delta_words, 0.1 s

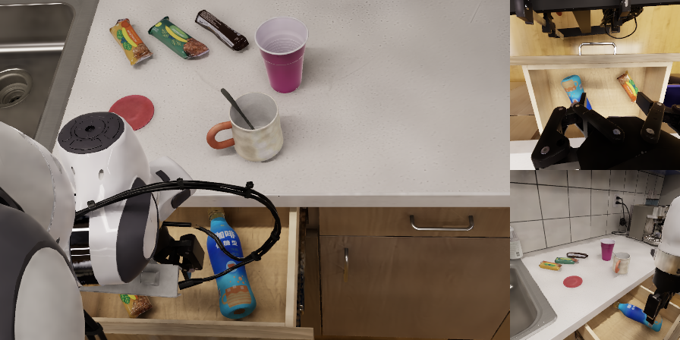R -230 822 382, -3 100 -2, -100 -2 7, 87. Camera 841, -8 82 56, 99 10 0

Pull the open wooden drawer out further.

R right 13 down 49 near 1 tipaway 1 tipright 1
